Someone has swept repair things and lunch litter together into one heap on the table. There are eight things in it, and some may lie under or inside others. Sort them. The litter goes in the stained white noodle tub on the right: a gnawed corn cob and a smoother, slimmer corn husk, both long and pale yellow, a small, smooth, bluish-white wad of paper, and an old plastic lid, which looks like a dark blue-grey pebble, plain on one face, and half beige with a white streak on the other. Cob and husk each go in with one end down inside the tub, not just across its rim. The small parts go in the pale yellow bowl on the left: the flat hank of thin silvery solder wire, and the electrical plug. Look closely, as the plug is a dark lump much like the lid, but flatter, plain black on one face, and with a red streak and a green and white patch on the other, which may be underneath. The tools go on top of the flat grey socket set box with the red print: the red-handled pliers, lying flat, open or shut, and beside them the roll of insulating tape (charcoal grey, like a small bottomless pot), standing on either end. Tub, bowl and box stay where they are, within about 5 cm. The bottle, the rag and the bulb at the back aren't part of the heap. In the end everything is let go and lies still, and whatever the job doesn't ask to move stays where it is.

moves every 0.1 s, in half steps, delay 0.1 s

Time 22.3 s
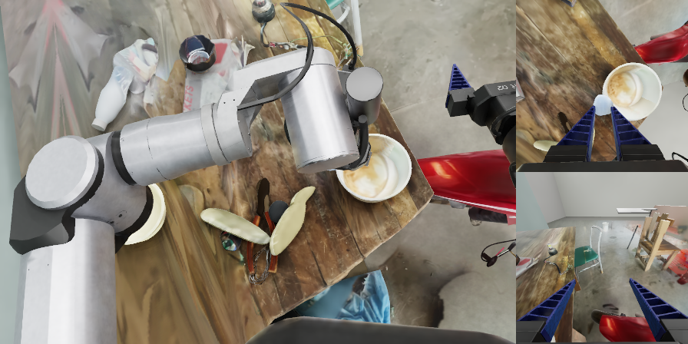C565 R562632347496527596600499504104e569653232 L506658322511595530594501465030e438592286

L561496512503494497490e560512500
L556510511503494497490
L547522513504496499490
L527536511
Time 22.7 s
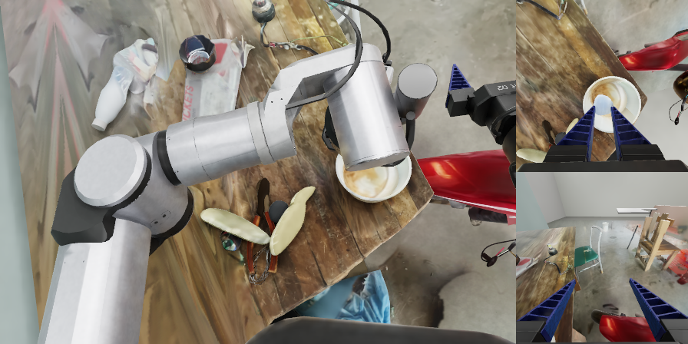C565 R562632347496527596600499504104e569653232 L518660324511594533595500468030e448594286

L516540510
L505542509
L502538506
L499530506
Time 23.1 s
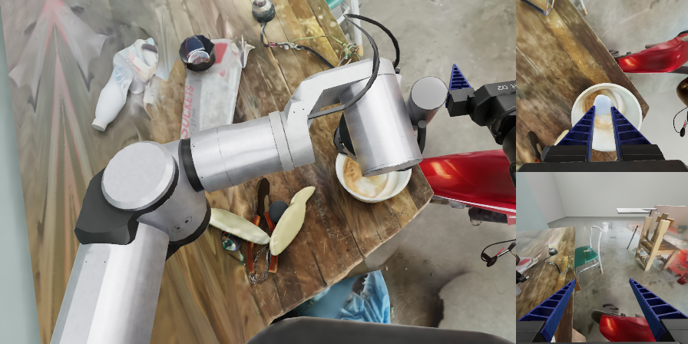C565 R562632347496527596600499504104e569653232 L520668326511594533595500468030e452597285

L500518503
L501514502
L503516503
L500516503
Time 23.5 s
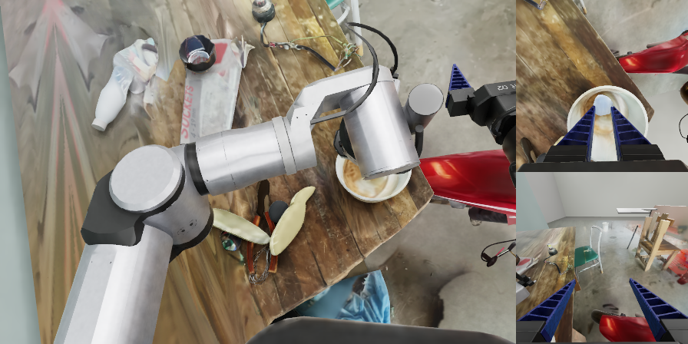C565 R562632347496527596600499504104e569653232 L520671327511594533595500468030e453599285

L500512503
L501512502
L501512502
L500510503
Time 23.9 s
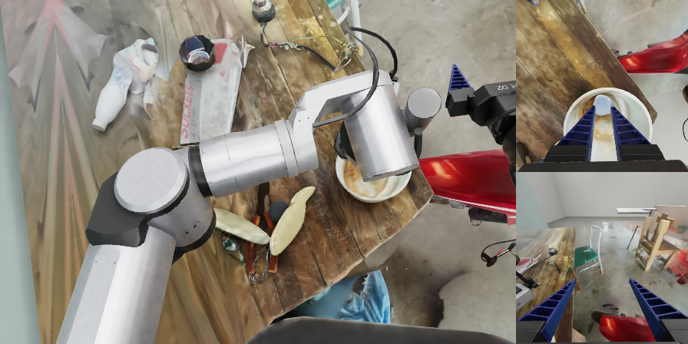C565 R562632347496527596600499504104e569653232 L520674327511594533595500468030e453600285

L498504501500500500514
L500500500500500500512
L500498500500500500510
hold
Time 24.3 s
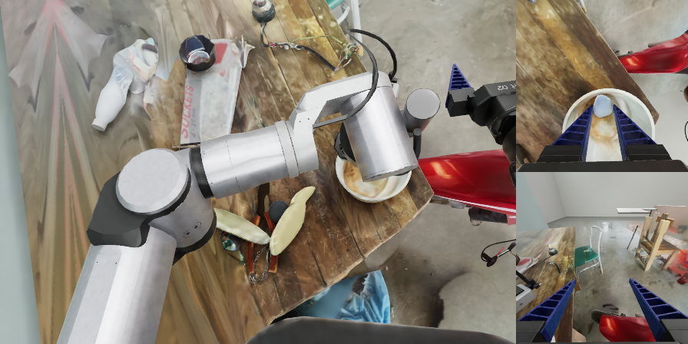C565 R562632347496527596600499504104e569653232 L520674327511594533595500468040e453601285

hold
hold
L498464494
L495430488
L491418479501502502500
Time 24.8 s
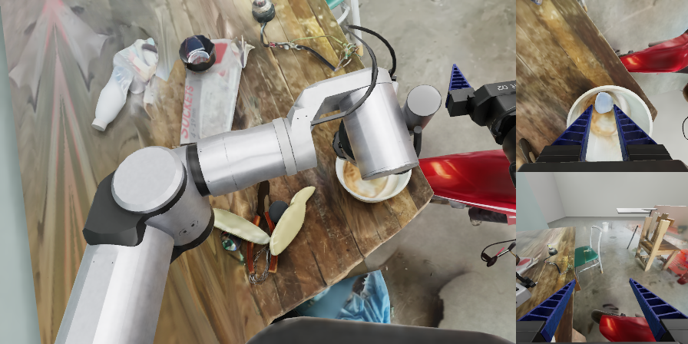C565 R562632347496527596600499504104e569653232 L519667326510594533595501468041e452598285

L480430470498502504500
L466460461496504511500
L455486457494506518500
L448502452491508520507
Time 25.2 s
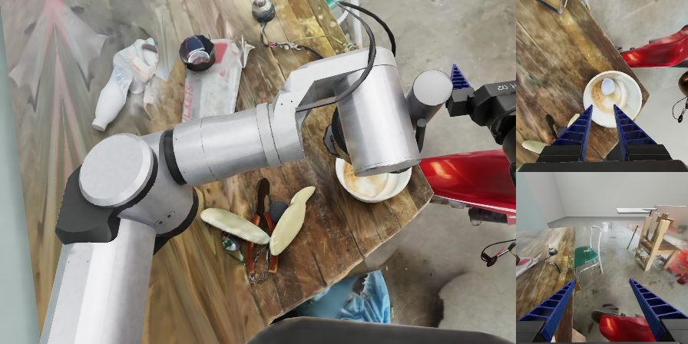C565 R562632347496527596600499504104e569653232 L512658318503595530594507466041e448592286

L445506455492508519507
L447508458494506518500
L448508455492506519505
L446508453492506519500e487470500
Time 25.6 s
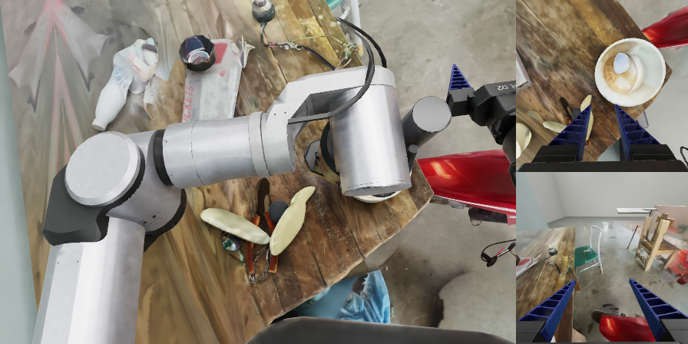C565 R562632347496527596600499504104e569653232 L500660308490597524590519461050e445589286

L448508455491506518500e487462500
L452504464495506517500
L461506468496504514500
L467506473495504512500
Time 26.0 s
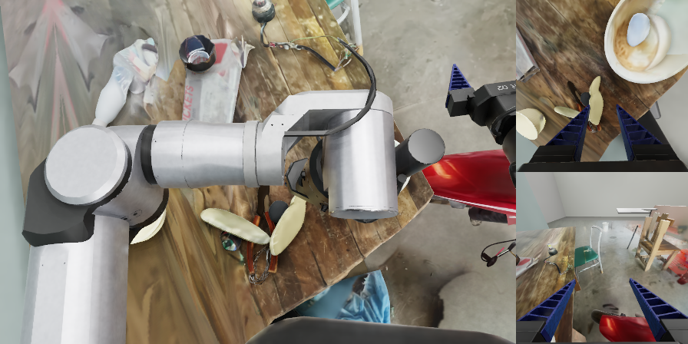C565 R562632347496527596600499504104e569653232 L491661301481596521586527457051e443585286

L482504484498502507500e502466496
L484502487497502505505e502458496
L480498491498502507505
L481502487498502507500
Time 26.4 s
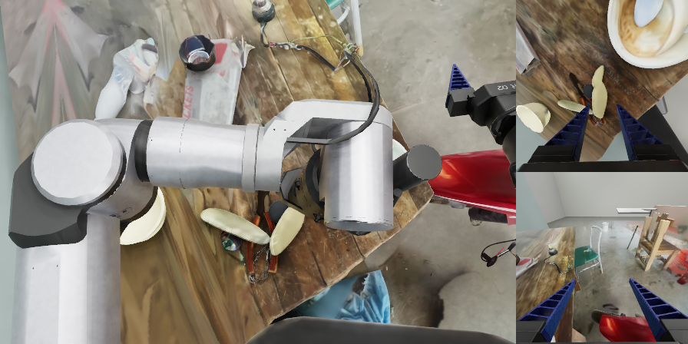C565 R562632347496527596600499504104e569653232 L487661298476595519584530455055e443581286

L487502487
L490502490500502503500e503474495
L490502490498500504500e505468493
L491500495
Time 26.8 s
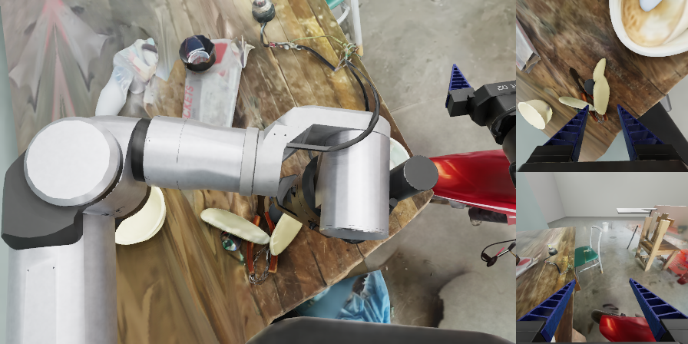C565 R562632347496527596600499504104e569653232 L485662296474595518583532454055e443578285

L492502494500500503500
L491502492498502504500
L493500495
L497500497e505482496
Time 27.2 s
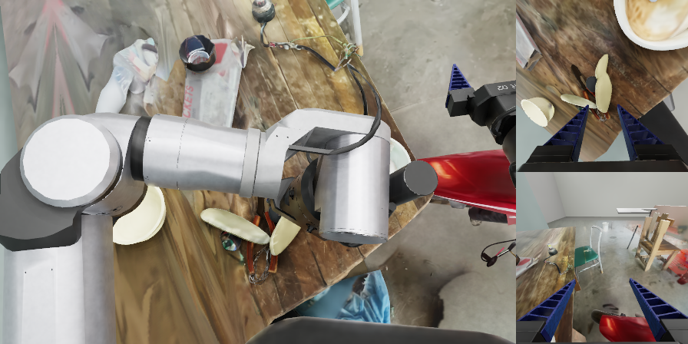C565 R562632347496527596600499504104e569653232 L483662295472594518582533453055e444576285

Le503482495
hold
hold
hold
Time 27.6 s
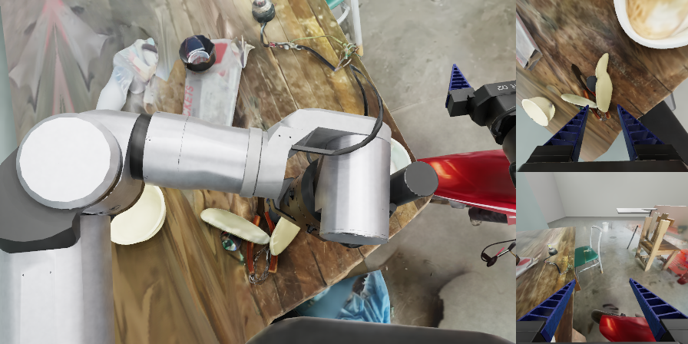C565 R562632347496527596600499504104e569653232 L483662295471594518582533453055e443576285

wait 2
L493524501497500497500
L485546504496502493500
L481550505
L485542504
L490538503
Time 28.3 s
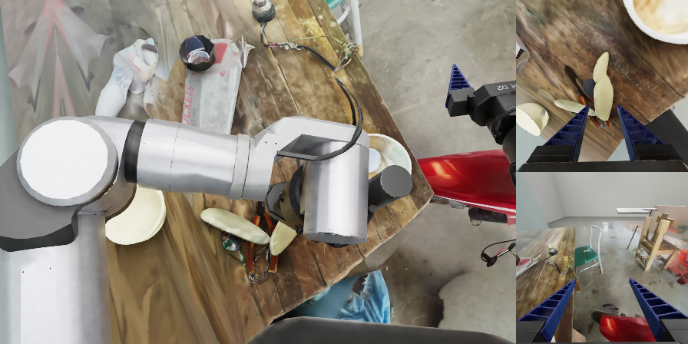C565 R562632347496527596600499504104e569653232 L480670296475595516583530452055e440579285

L490538503
L494522502500500500460
L498506501500500500460
L503500503500500500460
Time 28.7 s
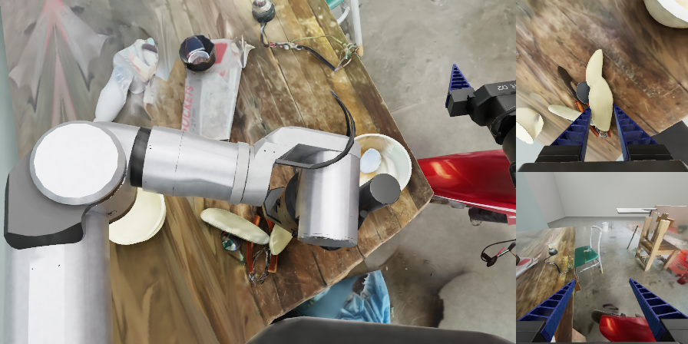C565 R562632347496527596600499504104e569653232 L479675296475595516582530452036e440582286

L501500502500500500464
L501500502500498500464
L501500502500500500464
L500474500
L500446500
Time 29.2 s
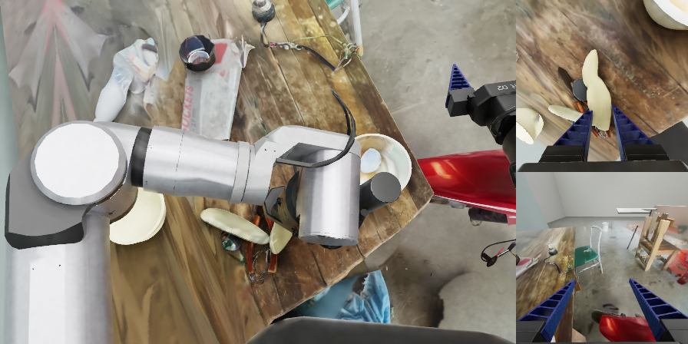C565 R562632347496527596600499504104e569653232 L479674296474595515582530452036e439580285

L503426503
L503422503
L503454503
L503486503
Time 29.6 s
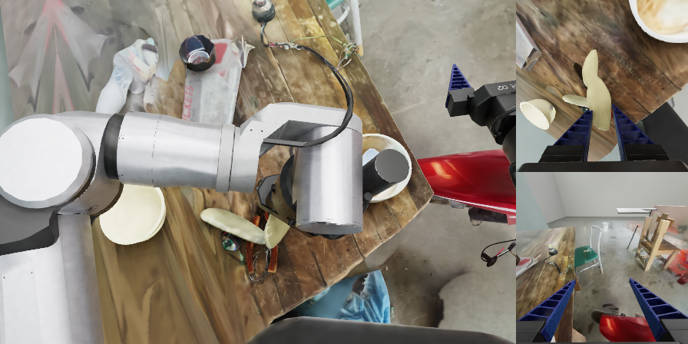C565 R562632347496527596600499504104e569653232 L479660296475595516582530452036e438574284

hold
hold
L519496513502512490490
L539494525503524482490
L547490532505526478490
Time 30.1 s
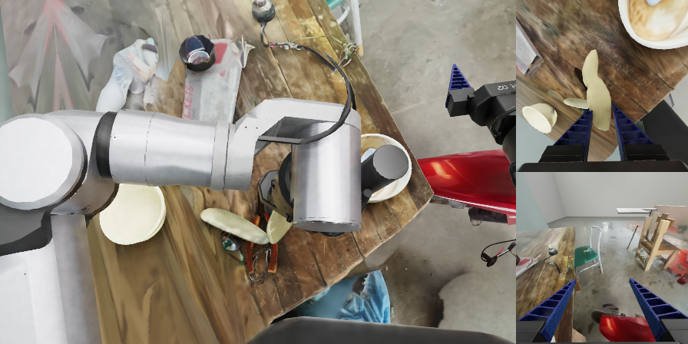C565 R562632347496527596600499504104e569653232 L484660300485597520578524443036e435574284

L549492532505528475490
L548490533505528475490
L547492532504528476490
L549490532504528476490
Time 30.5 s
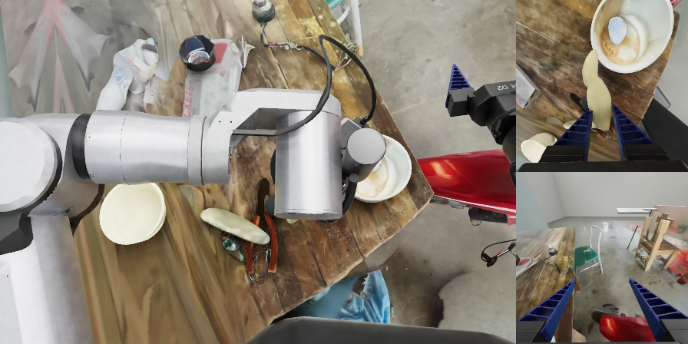C565 R562632347496527596600499504104e569653232 L493658306505597524569514429036e430575284

L549490535504528476490
L549490538507526477490
L548490536507526477490
L546490534504528476490e478536502
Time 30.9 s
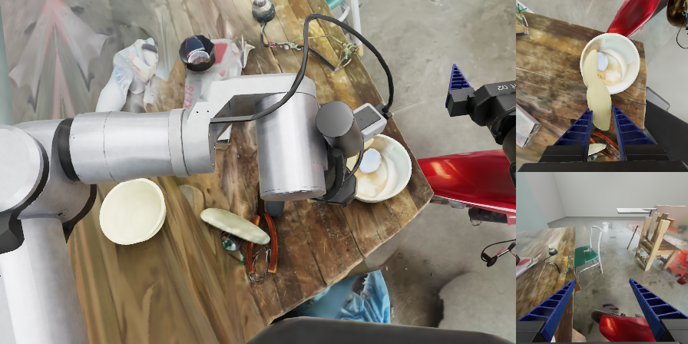C565 R562632347496527596600499504104e569653232 L504656312526593524553507415036e426579284

L546490537504526476490e483542504
L548490536504524473490
L549490535504526473490
L542498533504526476490
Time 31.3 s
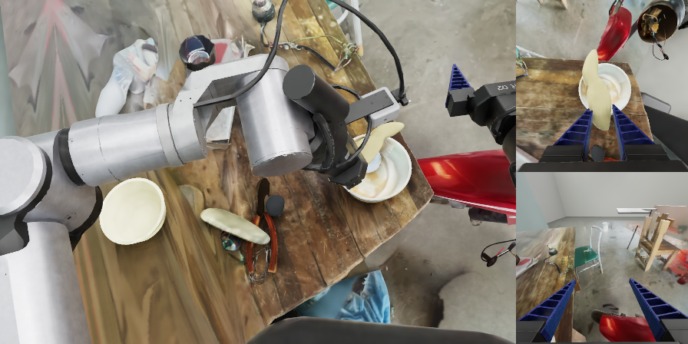C565 R562632347496527596600499504104e569653232 L514654319548586519534502406036e424586284

L540502530504526476490
L528518521501514486490
L517532517
L512538508
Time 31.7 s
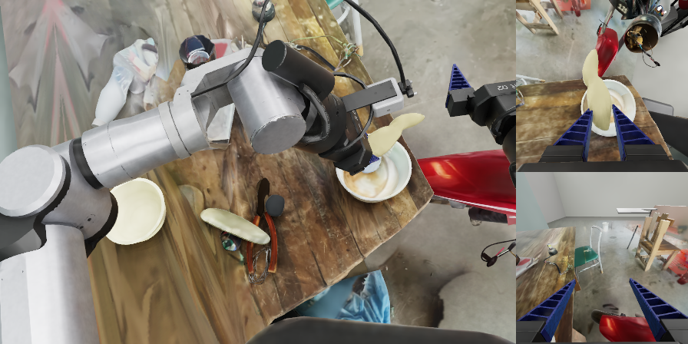C565 R562632347496527596600499504104e569653232 L521658324558580514523500403036e425593285

L504534505
L500528503
L500516503
L500514503
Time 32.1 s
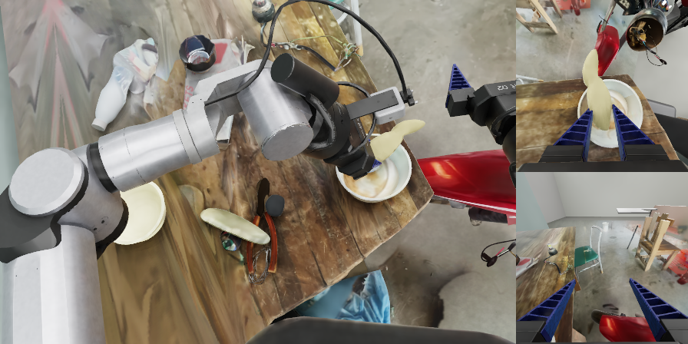C565 R562632347496527596600499504104e569653232 L521663324558580514523500403036e426595285

L503514503
L501516502
L501512504
L501512504
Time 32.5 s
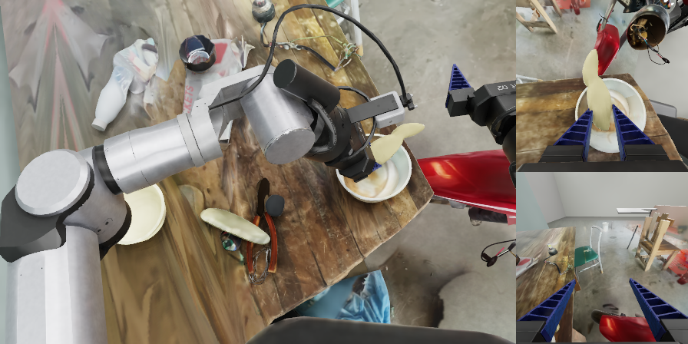C565 R562632347496527596600499504104e569653232 L522666324558580514523500403036e426597285

L500512503
L501510502
L500502503500500500516
L500496503500500500516
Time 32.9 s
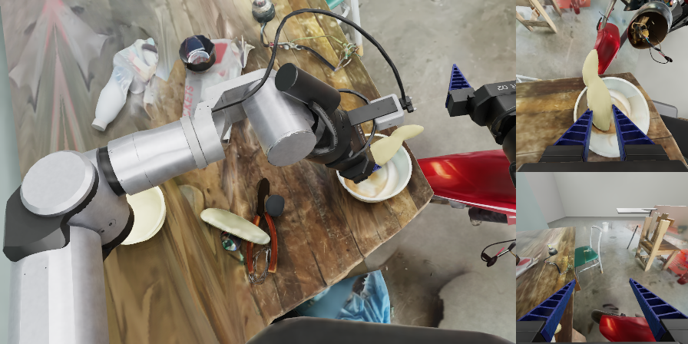C565 R562632347496527596600499504104e569653232 L522667324558580514523500403037e427598285

L500496503500498500513
hold
Le499508498
Le499508498
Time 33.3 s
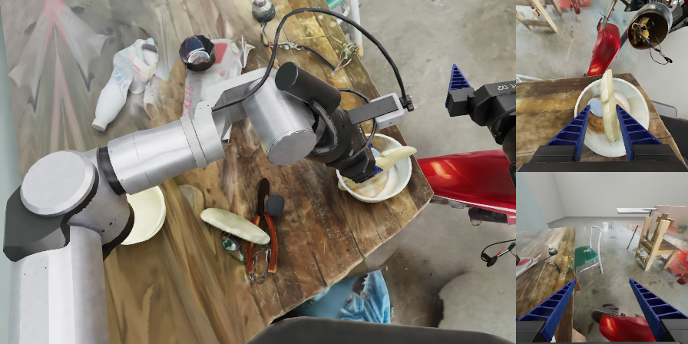C565 R562632347496527596600499504104e569653232 L522667325558580514524500403050e427598285

hold
hold
hold
hold
L488470495
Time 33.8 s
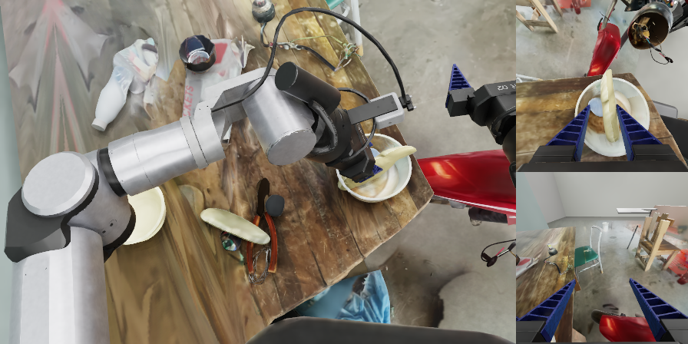C565 R562632347496527596600499504104e569653232 L522666324558580514524500403050e426597285

L474444490
L460444489499498506500
L451462481497496513500
L443486474494494518500
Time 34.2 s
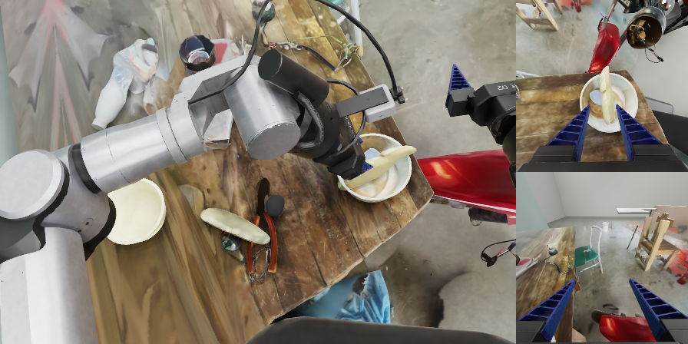C565 R562632347496527596600499504104e569653232 L514657321554583514526500403050e421592284

L438502471494494521500
L439510473494494521500
L439510473494492521500e482494494
L436510472494492521500e482498494
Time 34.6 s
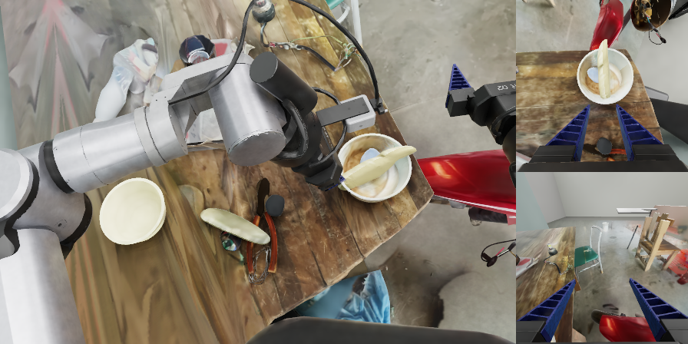C565 R562632347496527596600499504104e569653232 L501658315540591512531499405050e417588282

L440512474492494519500
L439510475494492521500
L439510473494492521500
L443510474495494519500
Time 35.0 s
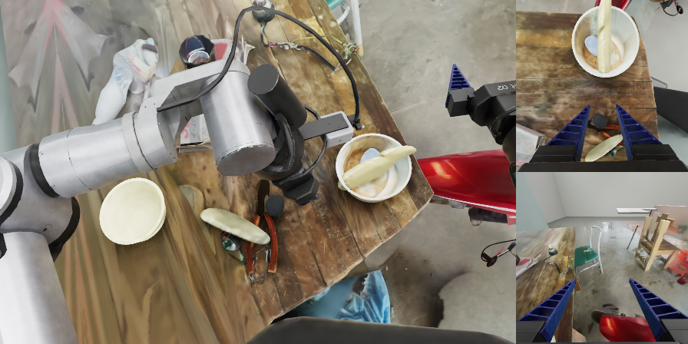C565 R562632347496527596600499504104e569653232 L488661310525596509537499407050e414586281

L465506485496496511500
L473504489496496508500
L469504487496496511500
L469506487498496510500
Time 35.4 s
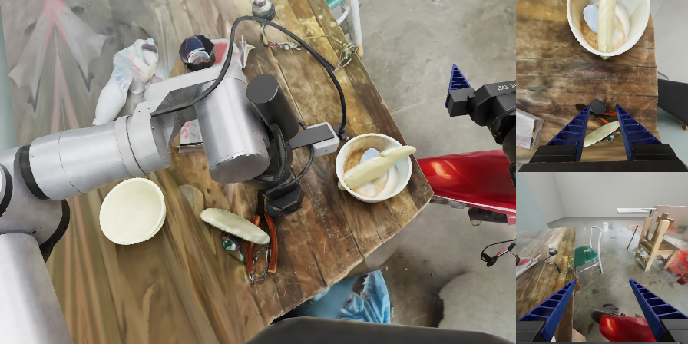C565 R562632347496527596600499504104e569653232 L481662306517598507540499408050e413585280

L477504491498498507500
L479504494498498507500
L485502494498498507500
L488500495
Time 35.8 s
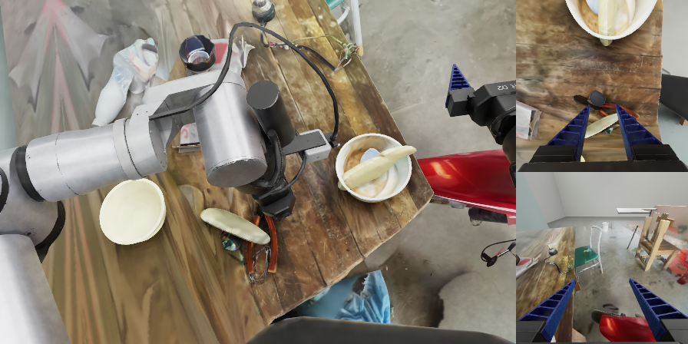C565 R562632347496527596600499504104e569653232 L476663305512599506542500409050e412584280

L489500496500498503500e496508498
L486502496
L489504496498498504500
L489502496
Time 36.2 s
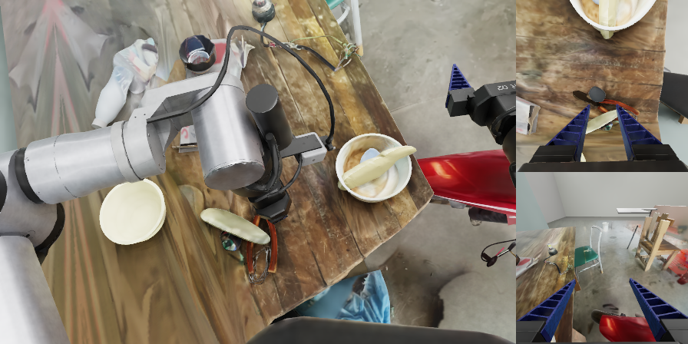C565 R562632347496527596600499504104e569653232 L474663304510599505542500409050e411585280

L494500499
hold
hold
hold
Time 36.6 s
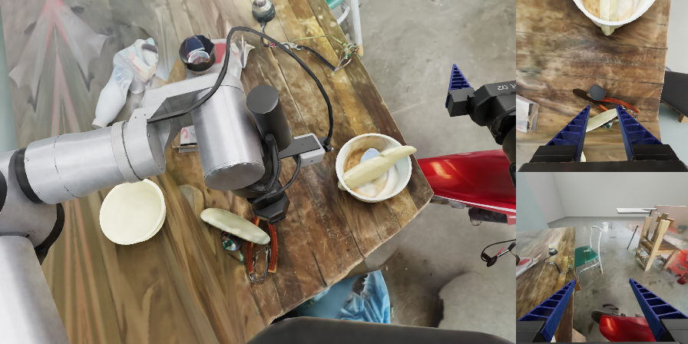C565 R562632347496527596600499504104e569653232 L474663303509599505543501410050e412585280

L497506505500514503500
L496512511498530504500
L497516515498534504506
L496516514500534503506
L496522511500526503500
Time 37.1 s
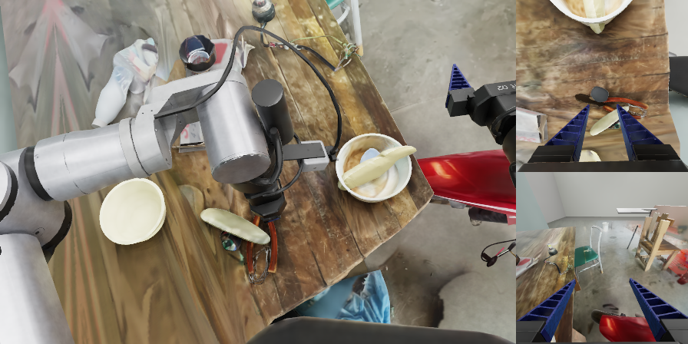C565 R562632347496527596600499504104e569653232 L473666306507600502519501402055e413587281

L499526511500518503500
L501534507500508503500
L501540504
L500544500
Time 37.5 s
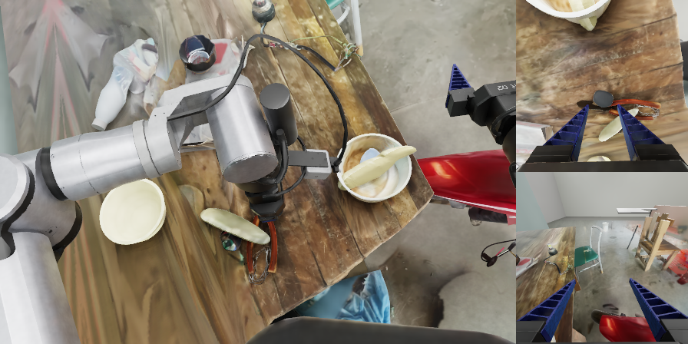C565 R562632347496527596600499504104e569653232 L473672307506600501511501401056e415590281

L500542500e500532500
L500524500499500498460e499524498
L500508500499500498460
L501500504502500499460
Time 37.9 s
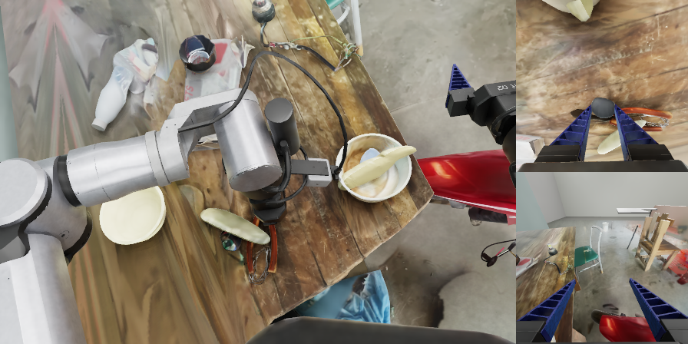C565 R562632347496527596600499504104e569653232 L473677307506600501511500401043e415594282

L501500502500500500460
L500500500500500500460
hold
L501472502
L501442502
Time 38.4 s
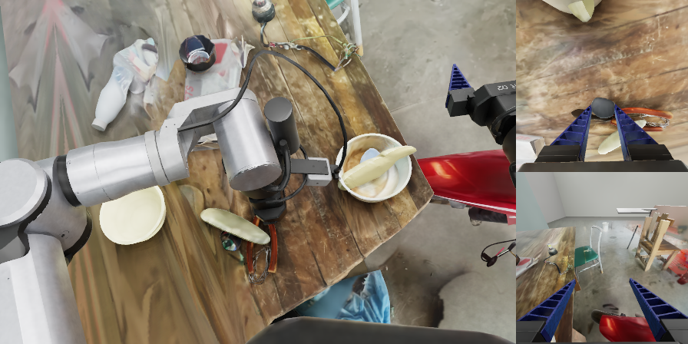C565 R562632347496527596600499504104e569653232 L473676307506600500511500401043e415592282

L501422504
L501418502
L501450502
L503484503
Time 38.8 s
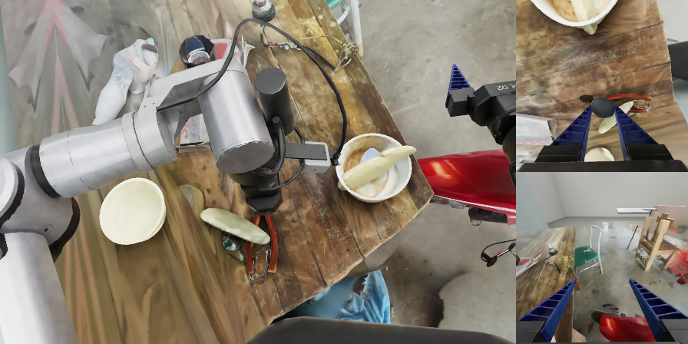C565 R562632347496527596600499504104e569653232 L473662308506600501511501401043e414587281

hold
hold
L516498500502484499490
L533496502503470497490
L542494504505468496490
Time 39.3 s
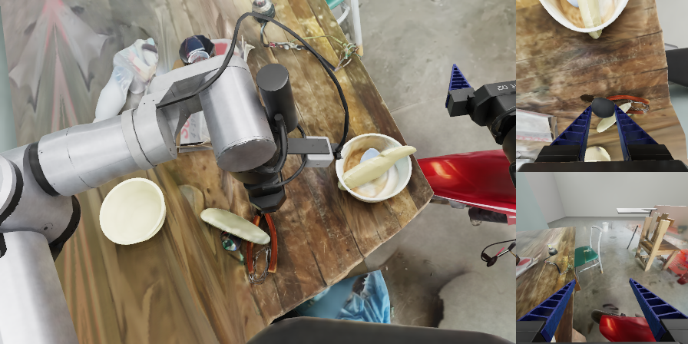C565 R562632347496527596600499504104e569653232 L477661307507600503522501403043e416586282

L542494507505466496490
L542494507505466496490
L542492507505466496490
L542492504505466496490
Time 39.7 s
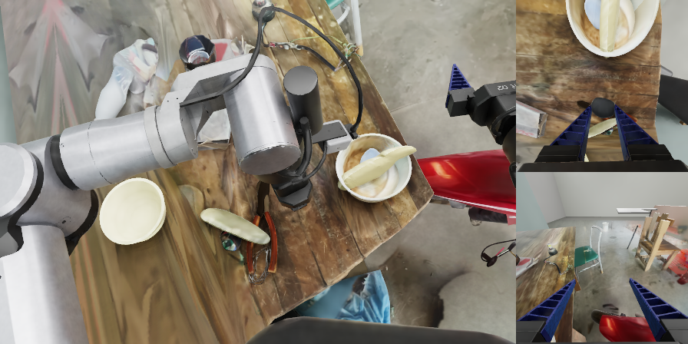C565 R562632347496527596600499504104e569653232 L485660308508599508547503412043e422586284

L543494506505466496490
L542494507505466496490
L542492507505466496490
L542492507505466496490e538510508
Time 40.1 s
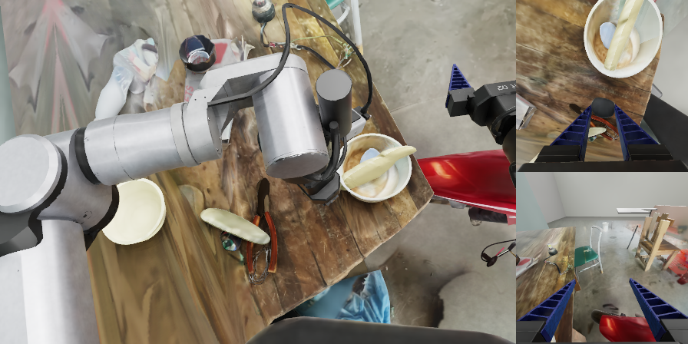C565 R562632347496527596600499504104e569653232 L494659309509599513569503427043e429586285

L541494505506466498490e539512507
L542494504505464496490
L542492504505464496490
L542492507505466496490
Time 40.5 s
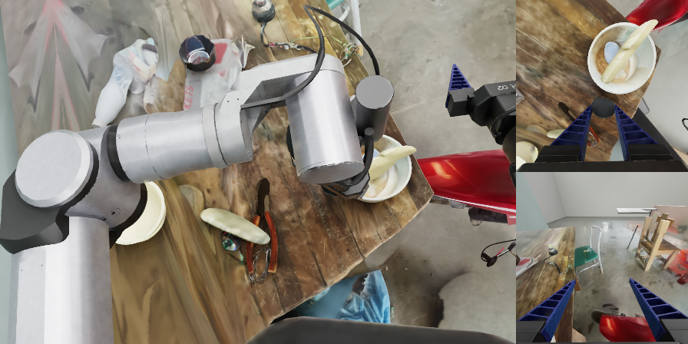C565 R562632347496527596600499504104e569653232 L503658309507598518586503449043e437587286

L541494505505466496490
L539494507505464496490
L541492505503466497490
L536496506503466497490
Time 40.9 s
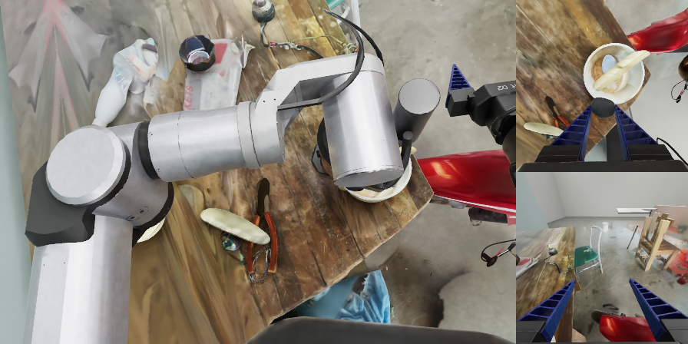C565 R562632347496527596600499504104e569653232 L512657310504598522596502473043e446587286

L535500508506464498490
L526514507504474499490
L525524505503484497490
L512532505502490499490
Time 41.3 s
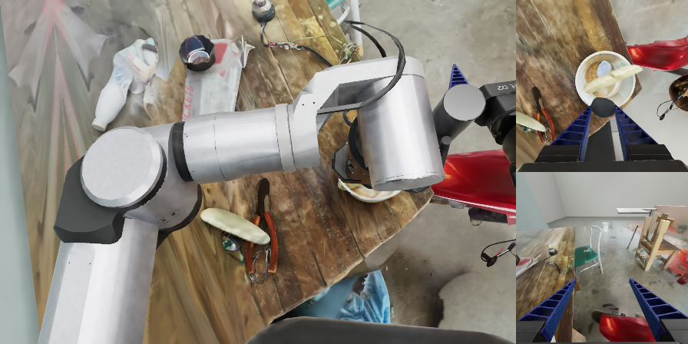C565 R562632347496527596600499504104e569653232 L518659311502597525600500493043e453588285

L504534502
L501530504
L501518502
L501514502
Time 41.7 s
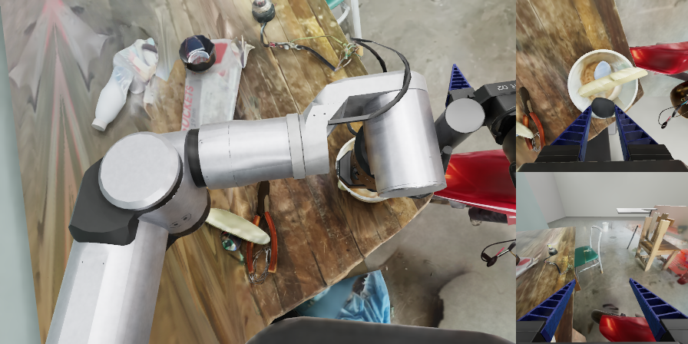C565 R562632347496527596600499504104e569653232 L519665311501597525600500494043e455590285

L500514503
L498516501
L500514503
L501512502
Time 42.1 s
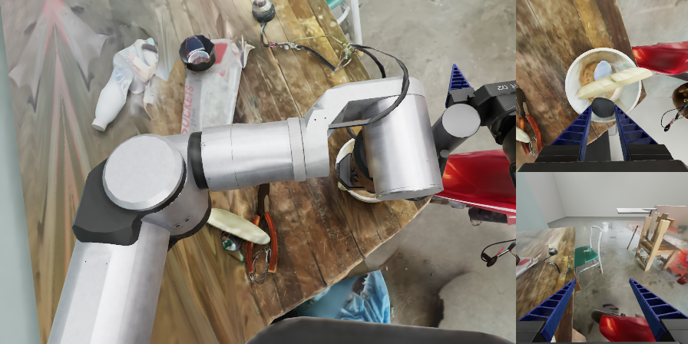C565 R562632347496527596600499504104e569653232 L519667311501597525600500494043e455592285

L501512502
L501510502
L498504501500500500514
L498498501500500500510
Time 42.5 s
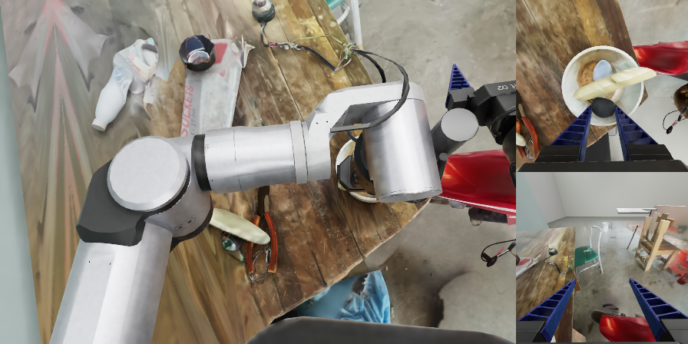C565 R562632347496527596600499504104e569653232 L519669312501597525600500494043e455593285

L498498501500500500508
hold
hold
hold
